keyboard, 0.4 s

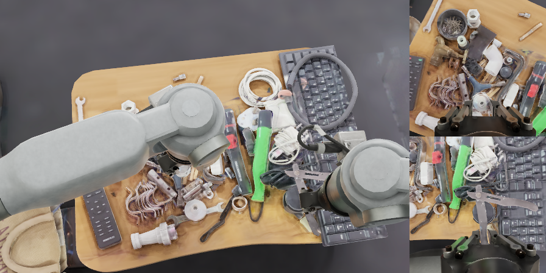R 189 910 228, -11 99 12, 99 10 12, 14. L -42 907 305, -8 99 11, 84 1 54, 28. Camera 1009, 0 93 37, 100 0 0

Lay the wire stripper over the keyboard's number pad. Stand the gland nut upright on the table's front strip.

R> d31 f2 s11 e6 x14 L> d28 s37 x28
